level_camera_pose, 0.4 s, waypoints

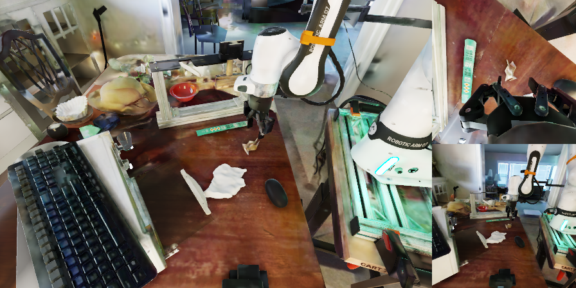R 146 519 593, 1 100 0, 48 -1 -88, 67. Camera 610, 0 70 71, 100 0 0
R536630398501600500548499412067

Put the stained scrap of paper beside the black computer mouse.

R536649399500600501547500412068
